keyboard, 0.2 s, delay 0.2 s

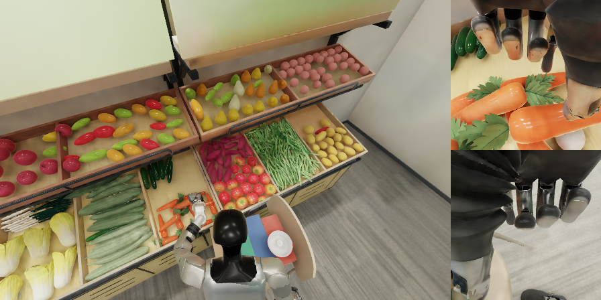R 284 1263 32, -55 80 25, -83 -56 -4, 72, tips -17 -65 142, -16 -158 135, 5 -90 98, 16 -92 90, 31 -99 81. L -199 1059 445, -8 99 -5, -37 2 93, 51, tips -20 75 139, -19 141 134, -3 95 93, 11 100 86, 25 101 78. Camera 1411, -2 78 63, 100 3 0

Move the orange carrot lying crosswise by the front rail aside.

L> a1 f11 w1 z5
